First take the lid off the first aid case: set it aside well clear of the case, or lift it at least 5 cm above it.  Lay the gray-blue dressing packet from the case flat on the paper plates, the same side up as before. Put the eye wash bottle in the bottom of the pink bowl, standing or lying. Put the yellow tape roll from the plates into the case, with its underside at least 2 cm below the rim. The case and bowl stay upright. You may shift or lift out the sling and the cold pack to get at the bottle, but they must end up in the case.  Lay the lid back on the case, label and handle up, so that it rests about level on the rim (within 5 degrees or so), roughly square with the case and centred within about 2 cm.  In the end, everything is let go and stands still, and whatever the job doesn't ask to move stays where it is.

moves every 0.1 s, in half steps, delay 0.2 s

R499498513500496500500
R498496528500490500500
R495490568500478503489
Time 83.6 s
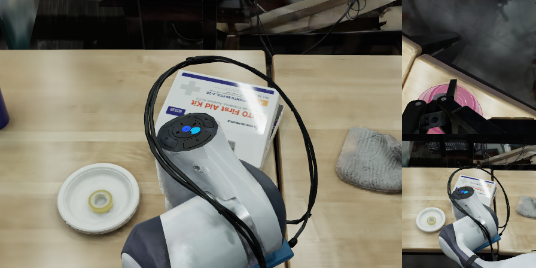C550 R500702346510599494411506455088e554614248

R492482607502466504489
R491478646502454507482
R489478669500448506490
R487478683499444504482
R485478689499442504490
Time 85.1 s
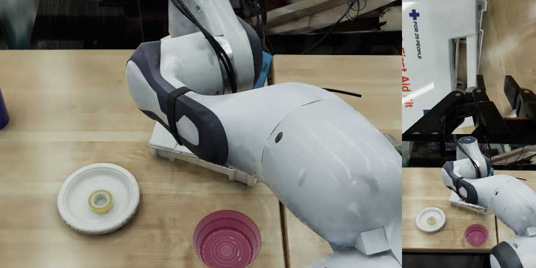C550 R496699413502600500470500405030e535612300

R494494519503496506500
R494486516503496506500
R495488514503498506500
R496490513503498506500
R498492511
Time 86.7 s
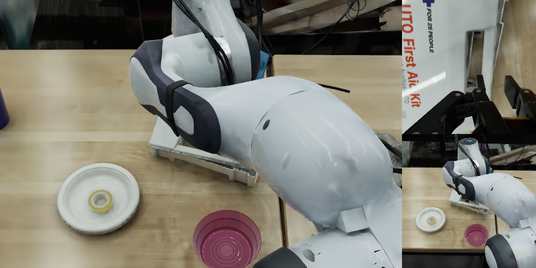C550 R496704419500600500472500404030e533614306

R502548491
R501534490
R501518490
R501508490
R501504490
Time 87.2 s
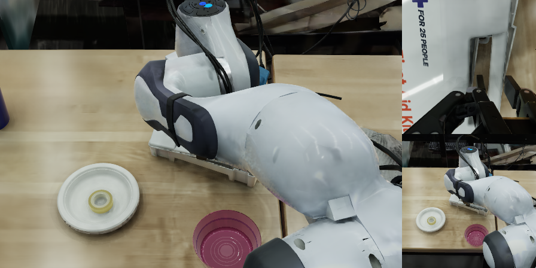C550 R497714419500600500471500404030e532616309

R501504490
R501502490500502500470
R501500490500502500470
R501498493500502500473
R501496496500502500482
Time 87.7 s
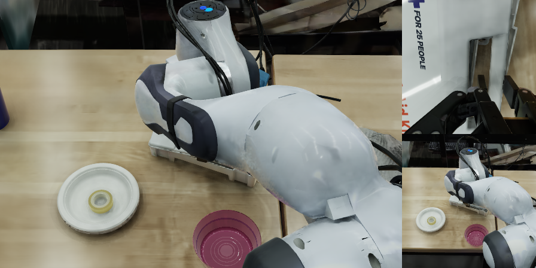C550 R497715419500600500471500404023e532616309

R500496497500502500482
R499496499500502500482
R500478500
R500460500
R500418500
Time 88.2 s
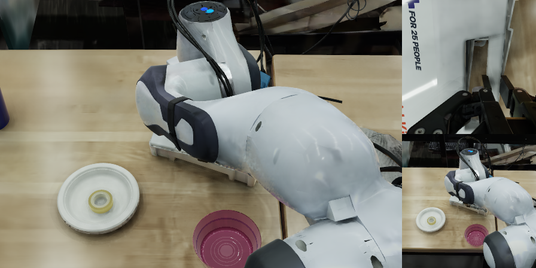C550 R497715418500600500471500404018e532615308

R500380500
R501380499
R500394500
R501436501
R503470503496498496490
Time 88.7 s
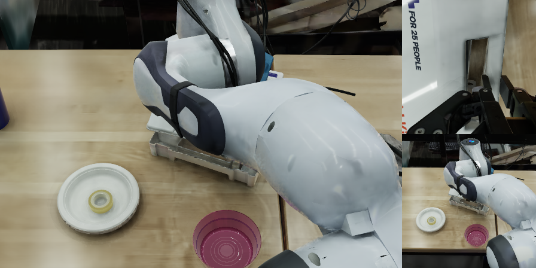C550 R497702418499600501470501405018e534614305

R502492504494498495490
R502498504494500495490
R502498504496500496490
R502498507496500496490
R500498508
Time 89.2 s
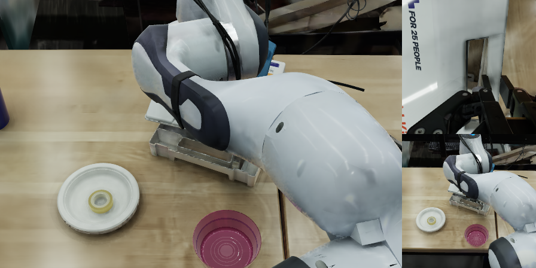C550 R497695417498600501470501405018e534613303

R500500508
R500500508
R503500506
R503500503
R504498498
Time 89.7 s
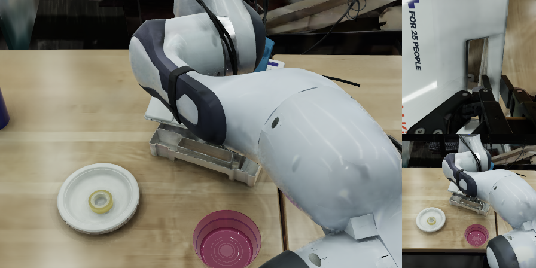C550 R496695418499600499470499405018e534614305

R504498498
R503498497
R503498497
R501498496
R487500499500498500490
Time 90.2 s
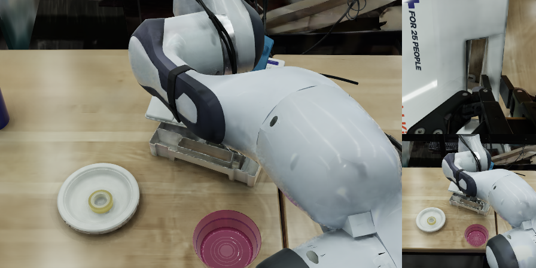C550 R497695419500600499470500405018e533614305

R472502501500496500490
R431508510500492500490
R398516520500490500490
R365524529500486500490
R346530535499484499490
R339532540499484499490
R338532544500484497490
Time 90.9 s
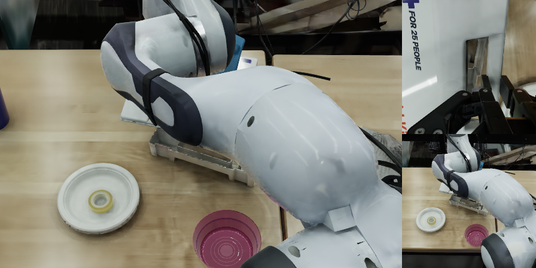C550 R482695419499600500476500403018e529616309

R338530547500484497490
R337528549500484497490
R335530550500484500490
R334532552501484499490
R368558544501488499490
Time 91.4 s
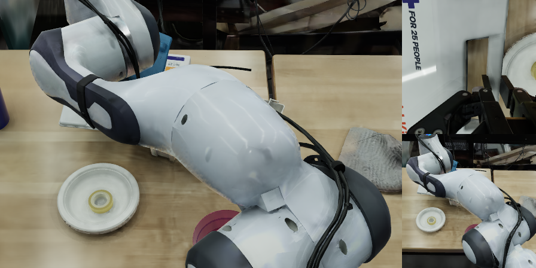C550 R453700424500600499486499401018e517628322

R398584537501492499490
R438606530
R466612520
R477588517
R481562512
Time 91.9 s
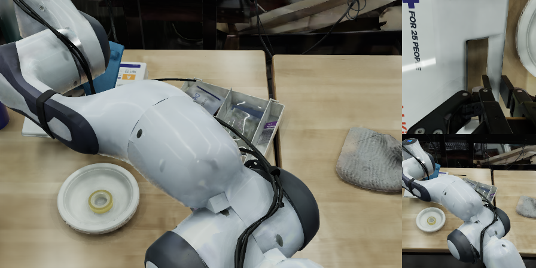C550 R435710428501600498492498400018e505644332

R486540506506498503490
R487528502506498503490
R489520501
R490514499
R490512499
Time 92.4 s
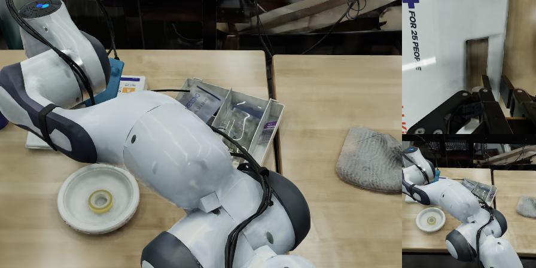C550 R433723430501600498492498400018e504648335

R492510500
R492510500
R493508496
R494504495
R497498494
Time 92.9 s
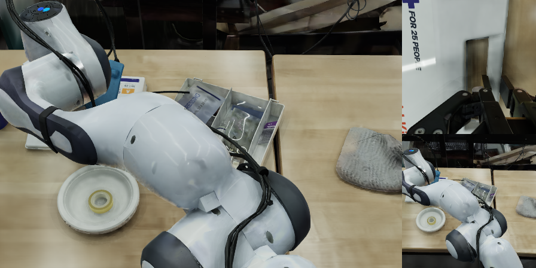C550 R432724431500600499492499400018e503648335

R501496496
R504496498
R506496500
R506498503
R503498503
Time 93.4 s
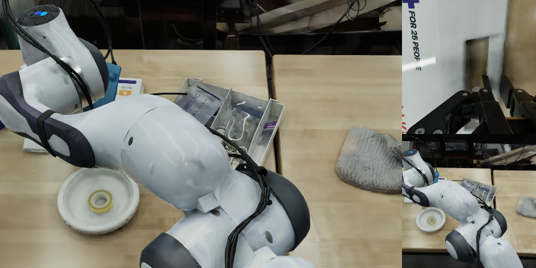C550 R431725430500600500493500400018e503648334

hold
hold
hold
hold
R499500501500500500514
R499500501500500500512
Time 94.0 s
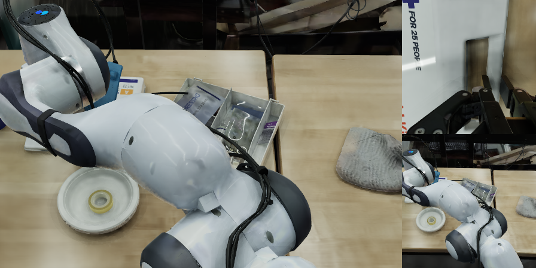C550 R432724430500600500493500400018e504647334

R499500501500500500512
hold
R500486500
R500468500
R506424500
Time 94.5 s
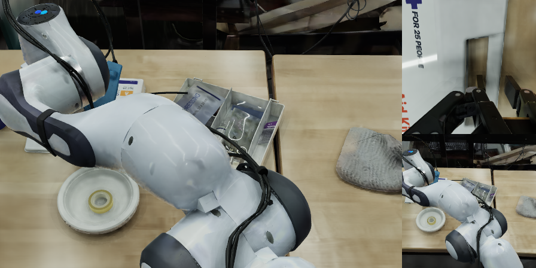C550 R432724430500600500493500400031e504647334

R511384497
R554374498492506500507
R592380500487510499507
R636422502482516502513
R659462501479520505507
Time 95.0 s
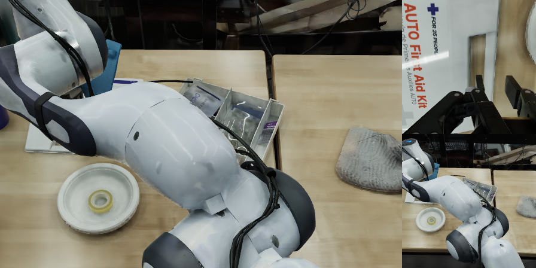C550 R435708431500600502491502400035e505644333

R670490495476520508513
R672504484473518508507
R669504478472518510514
R664502474474516511508
R660498473476516511514
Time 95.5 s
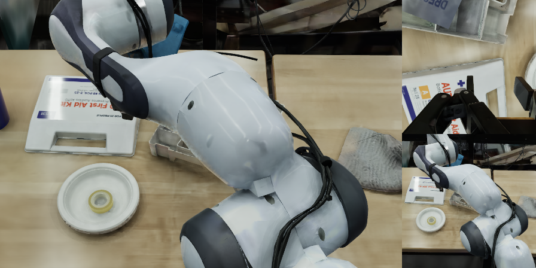C550 R465700436499600494476494403054e517636332

R659496474476516511508
R645508475478516512512
R631522478478514512506
R580540478484508512500
R536550479488502510500
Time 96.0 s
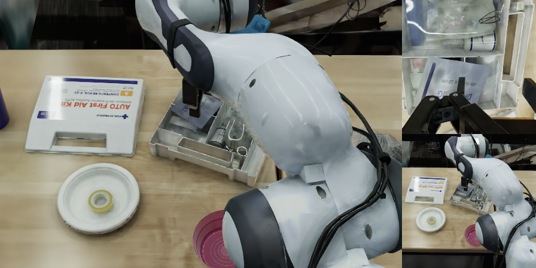C550 R499700437496599484463483409073e529631331

R500538479492498509500
R481522485495496509500
R478510491498496509500
R480502495499496510500
R483502495499496510500
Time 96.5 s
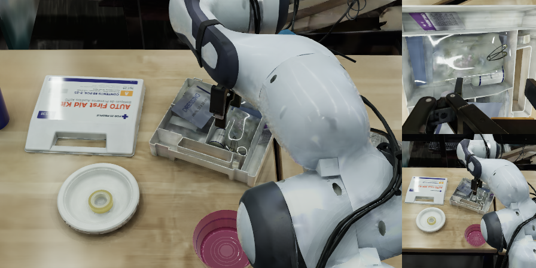C550 R508707434494597478459477412075e533630332

R484502496499496510500
R489502498500496508500
R494502497
hold
hold
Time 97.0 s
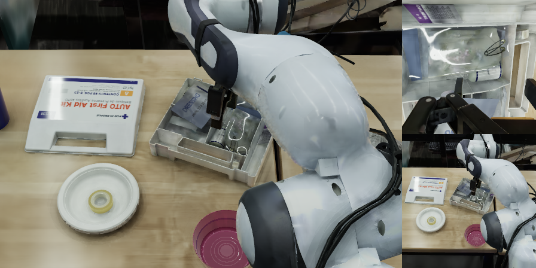C550 R506707434492597478461476411075e532630332

hold
hold
hold
hold
hold
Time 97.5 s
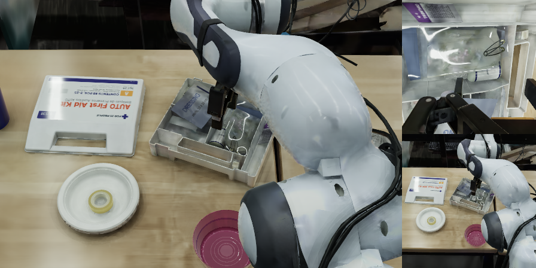C550 R506707434490597478462476411075e533630331

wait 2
R499514501
R499528501
R499548501
R497560503
R497556503
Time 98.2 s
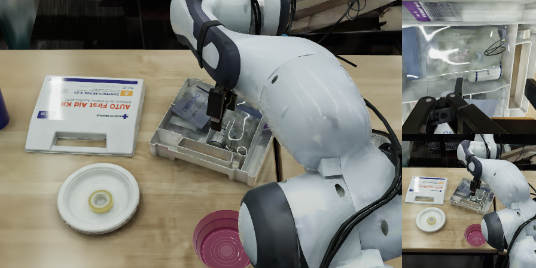C550 R506709434490597478462476411075e533630331

R497548503
R499540504
R500534506
R500528508504500496500
R500526508508500494500
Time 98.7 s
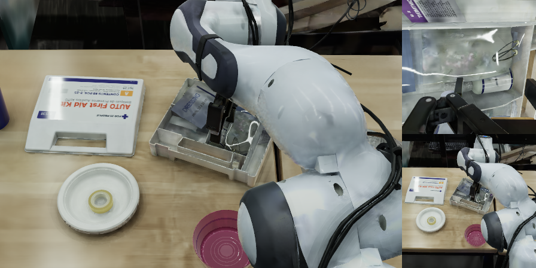C550 R506717433490597478462476411075e533630332

R502524507514500491500
R505520507519500488500
R507518507522500485500
R512514505523500483500
R514510505523502481500
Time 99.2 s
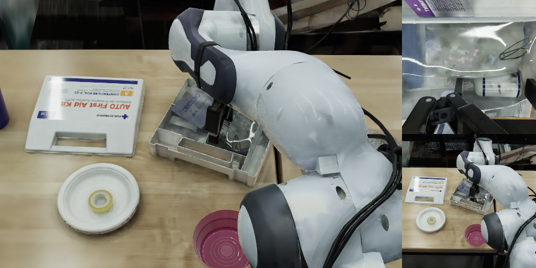C550 R505719436490598486462483409075e533628330

R514504505523502481500
R516500504523502481500
R516496504522504482500
R517496502515504487500
R517496499509504490500
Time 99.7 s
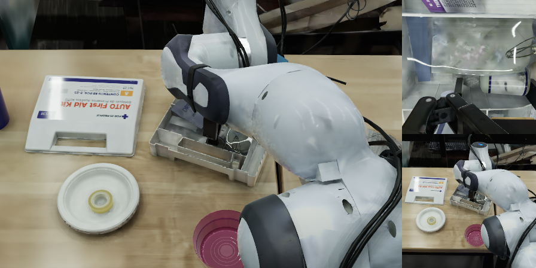C550 R505720438497600500462499407075e532624324

R517496499505504491500
R516498501504504490500
R513498504502504491460
R512500505502504491460
R507500504501504493460
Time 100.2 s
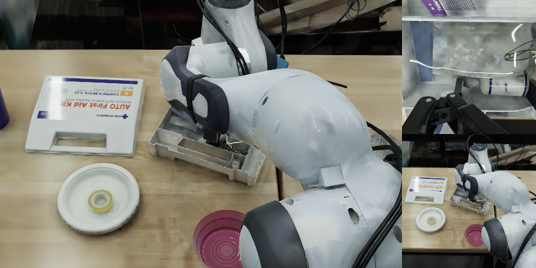C550 R506720437499600504462504408074e532622321

R509506502500502494460
R507510501498502496460
R507512501499500499460
R507498501499500499460
R506486503
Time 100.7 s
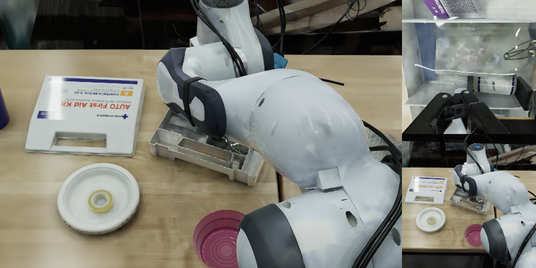C550 R506719437502600506461506408052e532622321

R506466503
R504446501
R503416500
R499390499
R494390497
